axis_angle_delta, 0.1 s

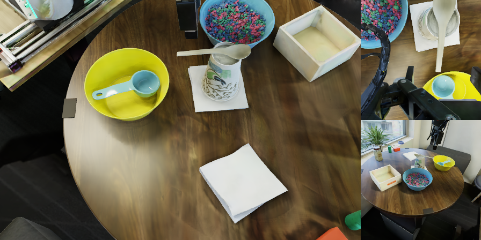R 618 -4 194, 9 6 -99, 61 -79 1, 77. Camera 881 -328 615, -30 33 -89, 74 67 0

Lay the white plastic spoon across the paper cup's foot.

position: -2.2 0.0 1.6; rotation: -0.20 0.91 -0.37 1.5; gripper: 8.8
